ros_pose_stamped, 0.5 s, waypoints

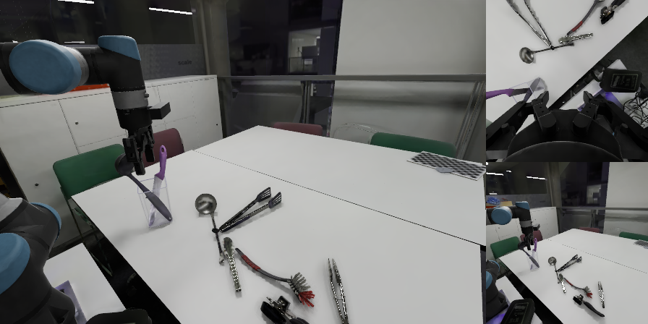R 333 1 341, -2 2 -100, -69 -72 0, 75. Camera 107 -584 587, 65 63 -41, 68 -73 -6
pose: {position: {x: 0.3327, y: 0.0005, z: 0.3405}, orientation: {x: -0.927, y: 0.375, z: 0.015, w: 0.005}}
gripper: {position: 0.0746}

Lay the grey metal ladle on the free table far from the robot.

pose: {position: {x: 0.4405, y: 0.0130, z: 0.2110}, orientation: {x: -0.752, y: 0.659, z: 0.008, w: 0.002}}
gripper: {position: 0.0353}
